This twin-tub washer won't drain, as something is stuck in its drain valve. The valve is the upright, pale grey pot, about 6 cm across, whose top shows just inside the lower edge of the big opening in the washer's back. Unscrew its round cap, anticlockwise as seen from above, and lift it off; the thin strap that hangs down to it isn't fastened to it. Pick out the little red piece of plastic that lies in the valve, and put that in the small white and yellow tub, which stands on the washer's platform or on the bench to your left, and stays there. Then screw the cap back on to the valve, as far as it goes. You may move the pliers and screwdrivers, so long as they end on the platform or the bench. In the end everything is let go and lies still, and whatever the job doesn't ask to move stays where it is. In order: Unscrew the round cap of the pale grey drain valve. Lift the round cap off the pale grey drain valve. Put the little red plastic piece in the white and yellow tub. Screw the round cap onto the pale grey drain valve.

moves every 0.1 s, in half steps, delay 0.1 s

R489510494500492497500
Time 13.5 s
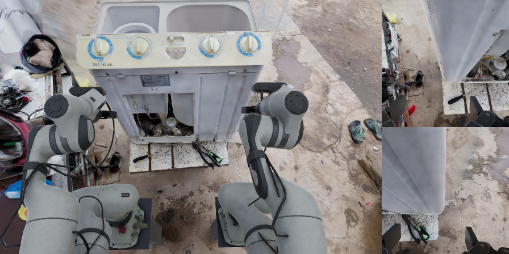C561 R572701384499586550600502500088e559659233 L406705382500588548600500500088e423659232

R478520489498484496500
R464534485498474493500
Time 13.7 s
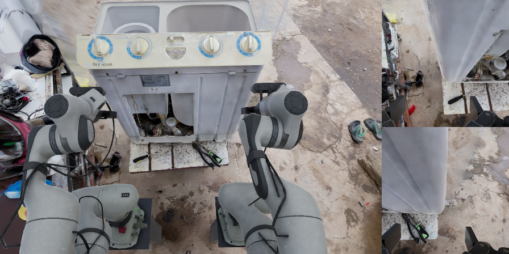C561 R571702383498587550600500504088e560660232 L406705382500588548600500500088e423659232

R459540485496468492500
R452546487493462490500
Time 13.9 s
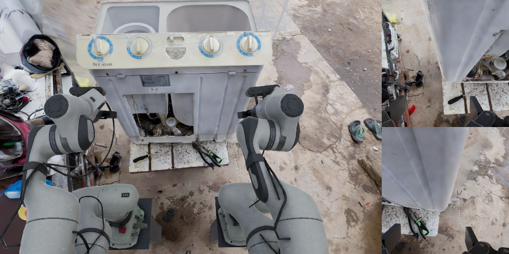C561 R568704382496587549599498511088e561661231 L406705382500588548600500500088e423659232

R448546489491458486500
R443548490488454483500
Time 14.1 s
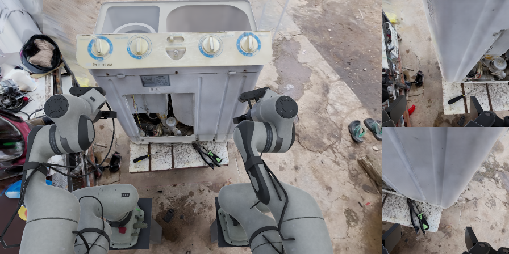C561 R562710380492589545595494529088e567661231 L406705382500588548600500500088e423659232

R442550491487454480500
R439552492487454480500
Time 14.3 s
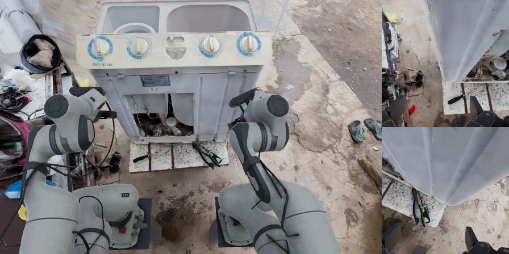C561 R556716379491592539588489546088e571659234 L406705382500588548600500500088e423659232

R438552493487454480500
R436552495487454480500
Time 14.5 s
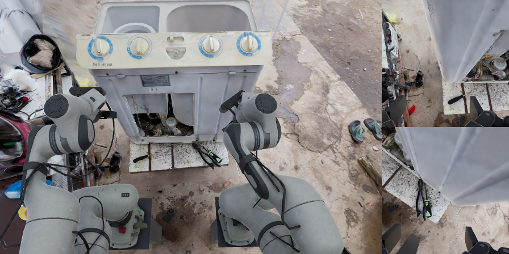C561 R549721378492594533578485561088e575656238 L406705382500588548600500500088e423659232

R435552497487454478500
R435550497488454476500
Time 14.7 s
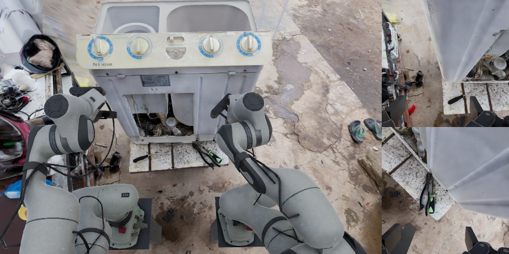C561 R544725377493596529568484571088e578652242 L406705382500588548600500500088e423659232

R436550499489456474500
R436550505489458474500
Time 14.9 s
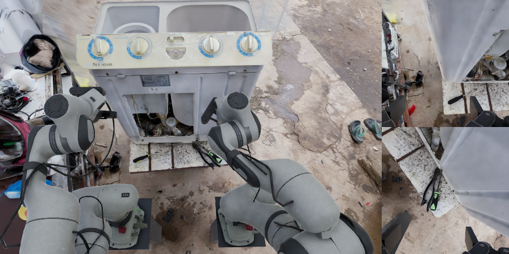C561 R537731376497597523553482583088e579647250 L406705382500588548600500500088e423659232

R435552507489458472500
R436552515488458469500
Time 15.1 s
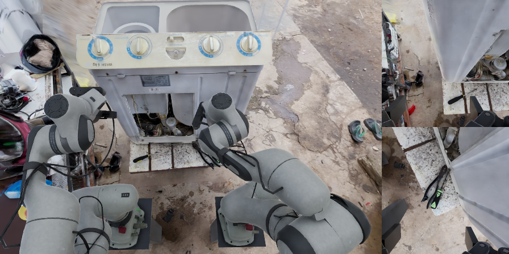C561 R529738376505598518532481593088e576640261 L406705382500588548600500500088e423659232

R437550518489458467500
R438550523491460468500
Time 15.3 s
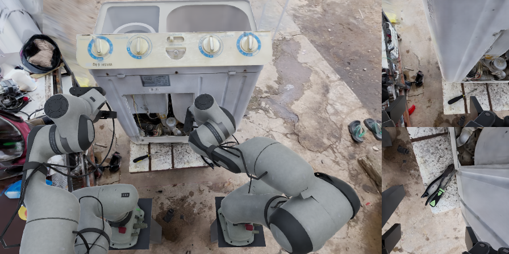C561 R522744377514598516514482597088e571635272 L406705382500588548600500500088e423659232

R438550526494460468500
R440550530498460469500
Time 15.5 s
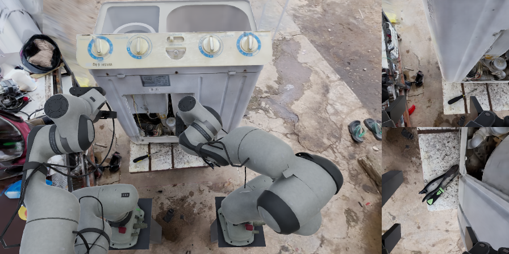C561 R516749380523596515497485599088e563632283 L406705382500588548600500500088e423659232

R439552532501462468500
R444550535504462468500
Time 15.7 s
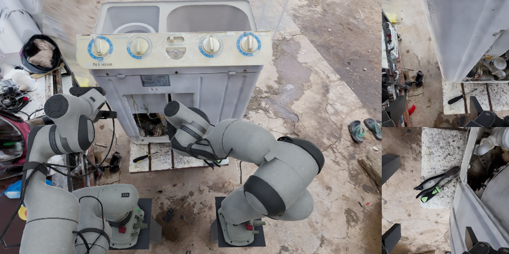C561 R509754382531593519480487597088e556631293 L406705382500588548600500500088e423659232

R444550538505462469500
R446546539510464470500
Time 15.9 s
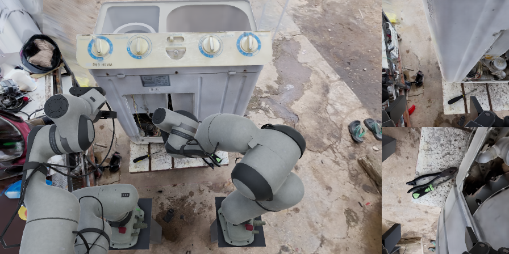C561 R505759385537590523468489594088e550631300 L406705382500588548600500500088e423659232

R447544541514464471500
R447542541519462472500
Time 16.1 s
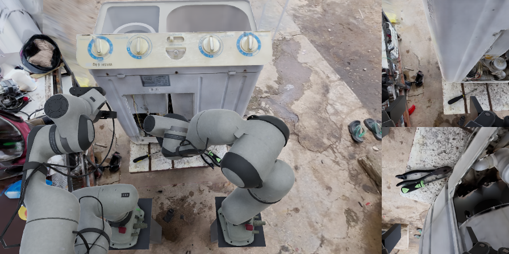C561 R498765390543583534451491587088e542634310 L406705382500588548600500500088e423659232

R449542542520462473500
R452540544525462474500
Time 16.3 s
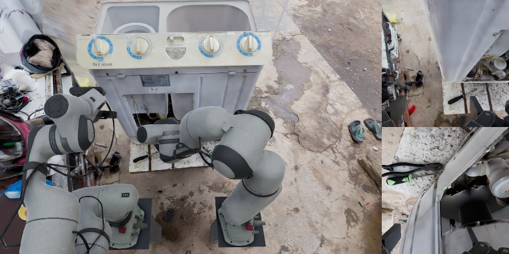C561 R493769394546576546438491578088e536637317 L406705382500588548600500500088e423659232

R451540543526462475500
R455536541527460477500
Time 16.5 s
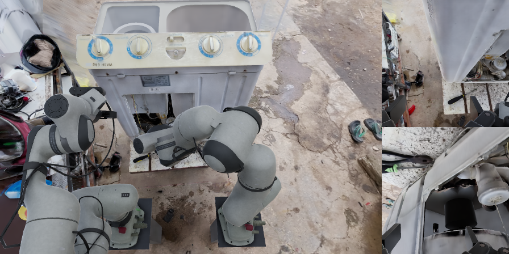C561 R488773398546567559426492567088e530641322 L406705382500588548600500500088e423659232

R457534541527460477500
R460530540528462479500
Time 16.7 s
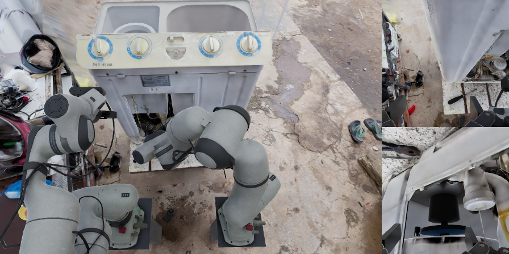C561 R484776401543560568419492558088e525645326 L406705382500588548600500500088e423659232

R460530537529462481500
R463528533526462485500
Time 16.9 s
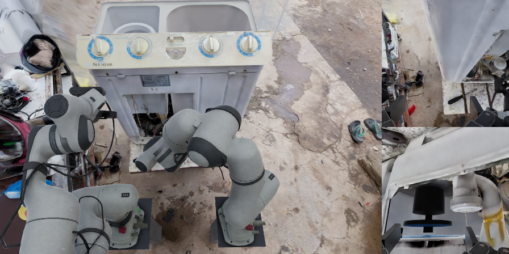C561 R479780406534546582409495541088e519650329 L406705382500588548600500500088e423659232

R470524530525464486500
R475518526524468488500
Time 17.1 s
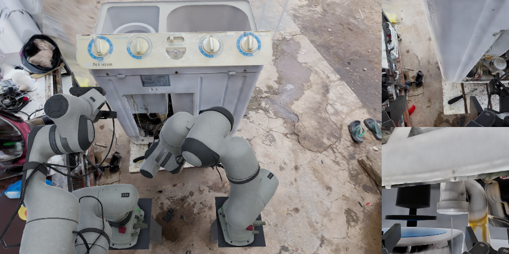C561 R476782408527539588405497531088e515654330 L406705382500588548600500500088e423659232

R476516522523470490500
R487508510512482497500
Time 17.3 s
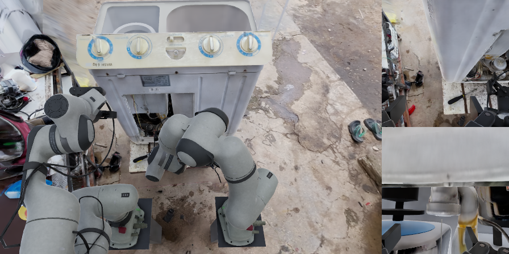C561 R473784412516528595401500517088e511658332 L406705382500588548600500500088e423659232

R498504503504494501500
R500496500
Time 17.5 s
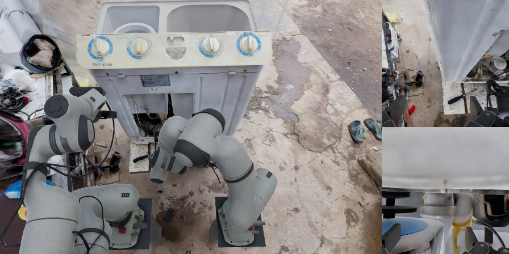C561 R472786413511524596401500511088e509660333 L406705382500588548600500500088e423659232

hold
hold
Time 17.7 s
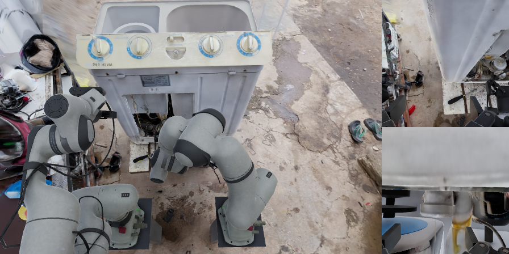C561 R472785413511524596401500511088e509660332 L406705382500588548600500500088e423659232

hold
R500504513498498499490
R501508526500496500490
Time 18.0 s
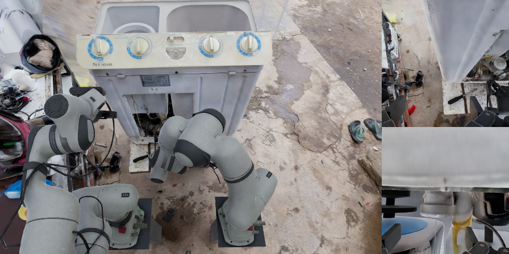C561 R472785413511524596401500511087e509660332 L406705382500588548600500500088e423659232

R505512541500498500491
R504518545
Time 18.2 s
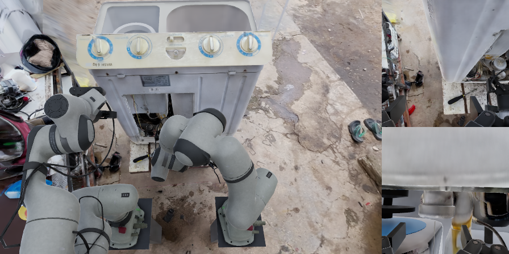C561 R472785415510524597401500510078e510660333 L406705382500588548600500500088e423659232

R501518543
R500518540
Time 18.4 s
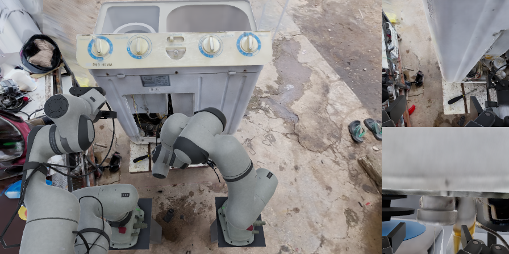C561 R473787419510524597401501510078e510662335 L406705382500588548600500500088e423659232

R502514531
R501512526
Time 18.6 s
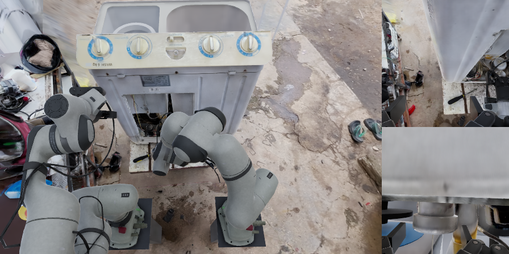C561 R473789423510524597401501510078e509664337 L406705382500588548600500500088e423659232

R499506514
R498506509
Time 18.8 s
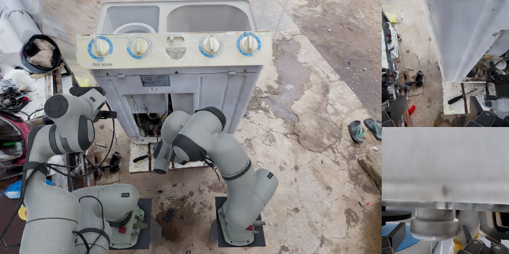C561 R473790426510524597401500510078e509665338 L406705382500588548600500500088e423659232

R498504503500496500460
R498502503500494500460
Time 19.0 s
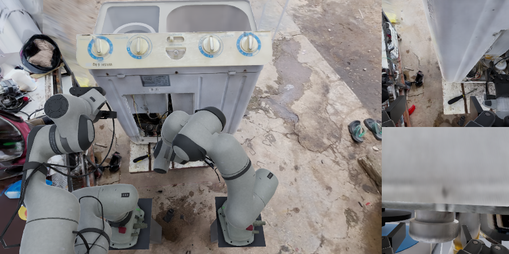C561 R473790426510524597400501510077e509665339 L406705382500588548600500500088e423659232

R500502503499484502460
R499500502499474502460
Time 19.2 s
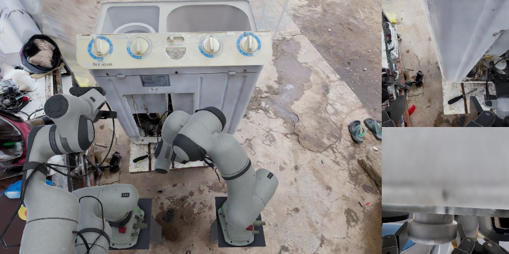C561 R473790427507524597400501507065e510665339 L406705382500588548600500500088e423659232

R497500500499464502460
R497500500499464502460
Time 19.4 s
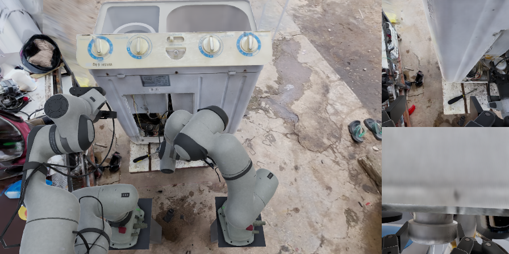C561 R472790427499524597400501499064e511664339 L406705382500588548600500500088e423659232

R497500500500464500460
R497500500500464500490
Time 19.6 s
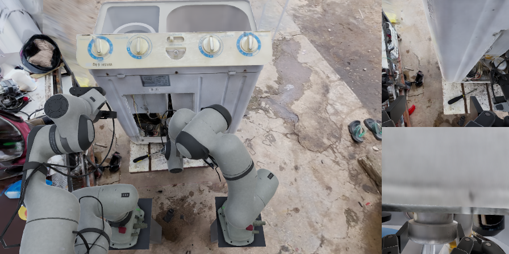C561 R472790426484524596401501483064e513662339 L406705382500588548600500500088e423659232

R499500502499470502490
R499500502499478502490
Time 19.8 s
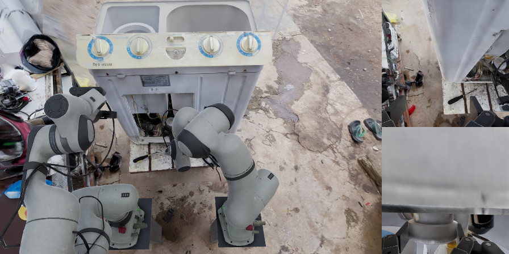C561 R472790426472524593404501471064e515661340 L406705382500588548600500500088e423659232

R500500500500494500514
R502500501502504501514e486502489
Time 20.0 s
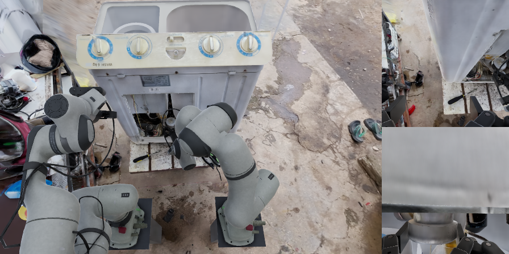C561 R472790426466525591406501465064e516660340 L406705382500588548600500500088e423659232

R502500501500518500514e479504484
R502500501500526500509
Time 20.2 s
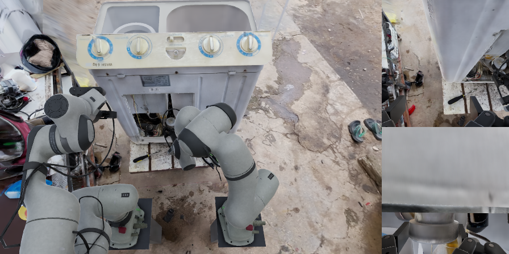C561 R472790426467525591406500466069e516660340 L406705382500588548600500500088e423659232

R497502500500534500500
R502502504500536500500
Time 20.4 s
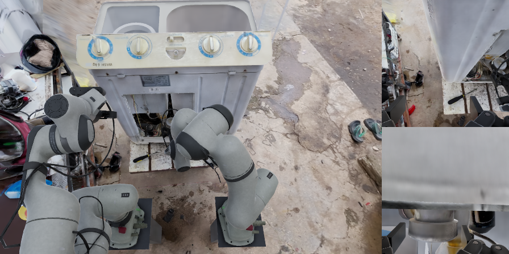C561 R472790426478525594403500478078e513661338 L406705382500588548600500500088e423659232

R502504501500536500500
R502502501500536500500
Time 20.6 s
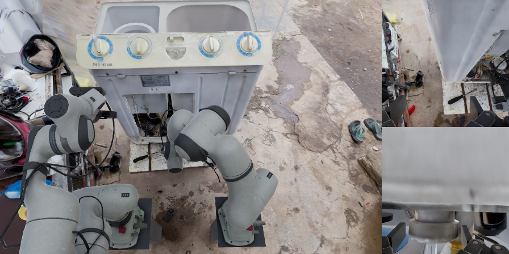C561 R472790427491525596400500491078e511662337 L406705382500588548600500500088e423659232

R502502501501530498500
R500504500501522498500
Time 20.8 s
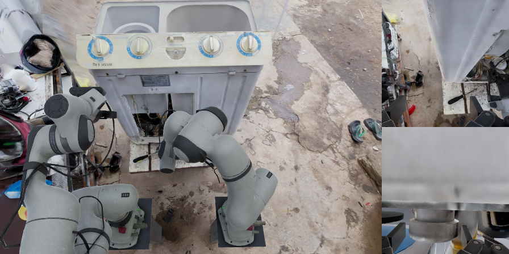C561 R473790427503525597400500503078e509664337 L406705382500588548600500500088e423659232

R503502500500508500460
R502502501500498500460
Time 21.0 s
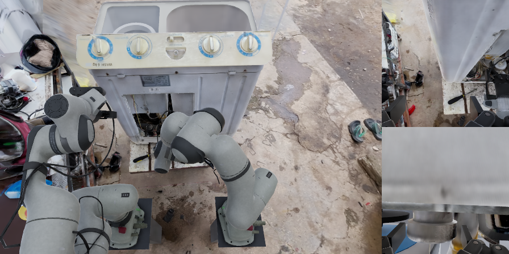C561 R473790427508524597400500508078e508665337 L406705382500588548600500500088e423659232

R500500503500484500460
R499500502500474500460
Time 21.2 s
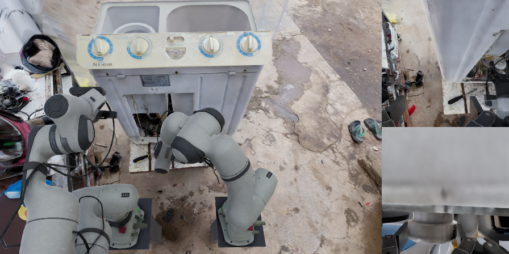C561 R473790427507524597400500507066e508665337 L406705382500588548600500500088e423659232

R497500500499466502460
R497500500499464502460
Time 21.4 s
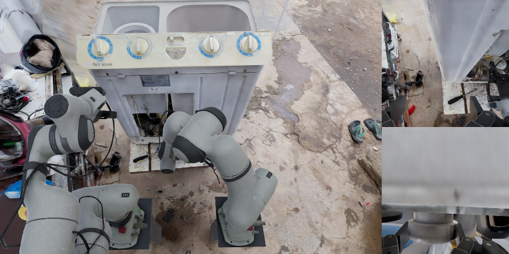C561 R472790427499524597400501499065e509664337 L406705382500588548600500500088e423659232

R497500500500462500460
R497500500500464500490
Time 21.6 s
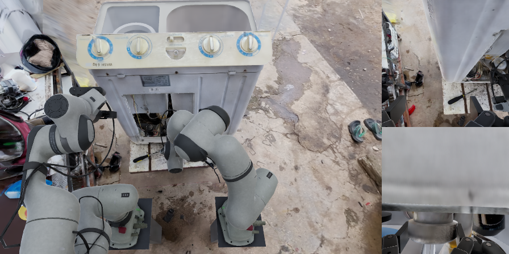C561 R472790427487524596401501486065e511662337 L406705382500588548600500500088e423659232

R497500500499472502490
R499500502499478502490
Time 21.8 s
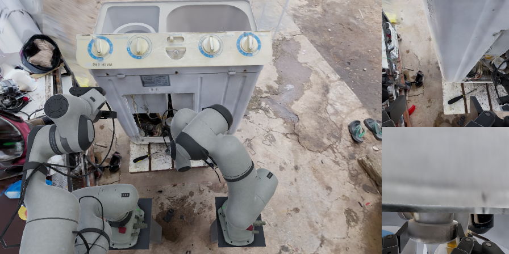C561 R472790426472524593404501471065e513661338 L406705382500588548600500500088e423659232

R500500500500492500514
R502500501500502500514e488502489
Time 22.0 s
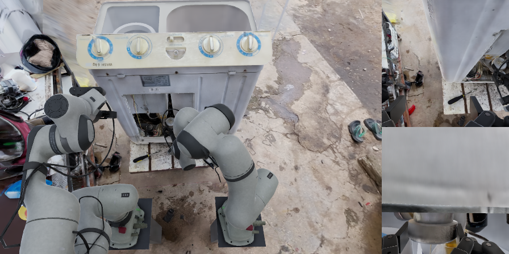C561 R472790426466524591406501465065e514660338 L406705382500588548600500500088e423659232

R502500501500518500514e479504484
R502502501500526500509
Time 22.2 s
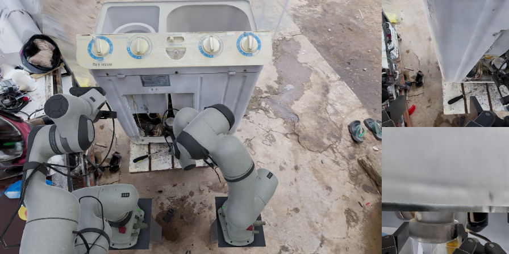C561 R472790427469524592405500468073e513660338 L406705382500588548600500500088e423659232

R497504500500534500500
R503504502500538500500
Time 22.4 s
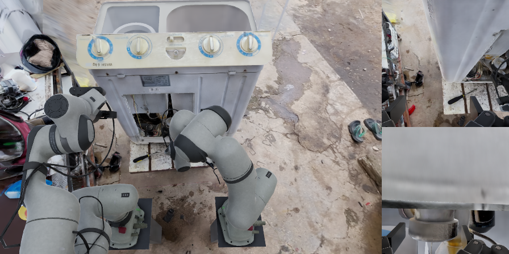C561 R472790426478524594403500477079e511661336 L406705382500588548600500500088e423659232

R500502503500538500500
R500502500500536500500
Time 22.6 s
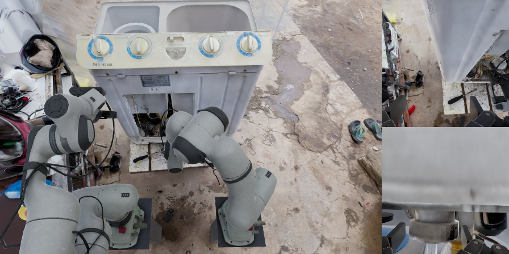C561 R473790427491525597400500491079e509662336 L406705382500588548600500500088e423659232

R502504501501528498500
R502502501501522498500
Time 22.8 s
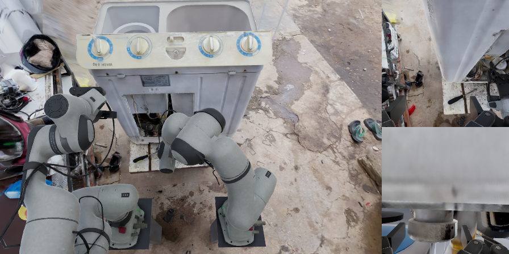C561 R473790427503525597400500503079e508664335 L406705382500588548600500500088e423659232

R502502501500508500460
R500500500500498500460
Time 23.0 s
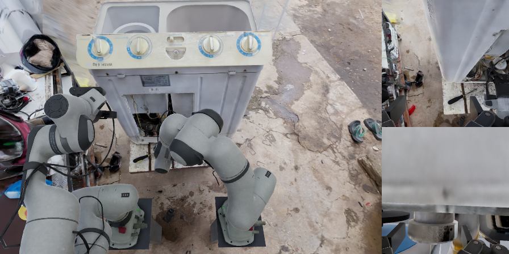C561 R473790427508524597400500508079e507665335 L406705382500588548600500500088e423659232

R502502501500484500460
R500500500500474500460
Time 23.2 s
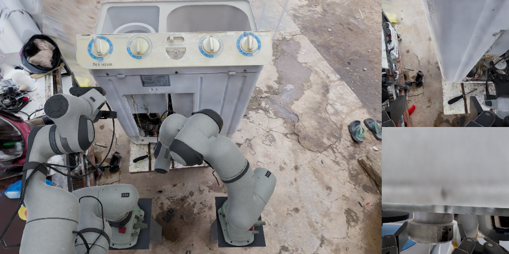C561 R473790427508524597400500508067e507665335 L406705382500588548600500500088e423659232

R497500500499466502460
R497500500499462502460
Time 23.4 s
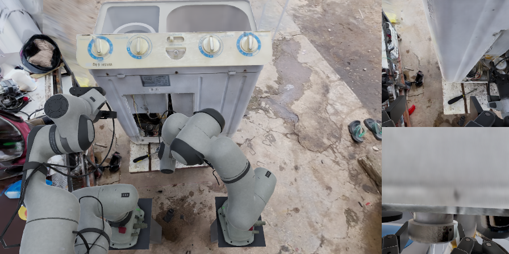C561 R472790427497524597400501496065e508663335 L406705382500588548600500500088e423659232

R497500500500462500460
R497502500500464500490
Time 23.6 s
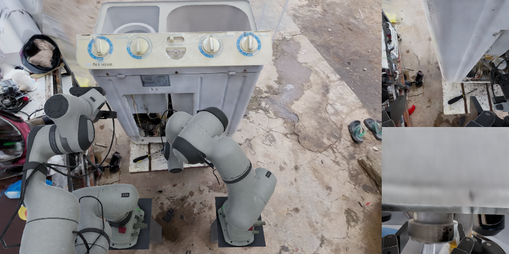C561 R472790427483524596402501483065e510662336 L406705382500588548600500500088e423659232

R497502500499472502490
R500502500499478502490
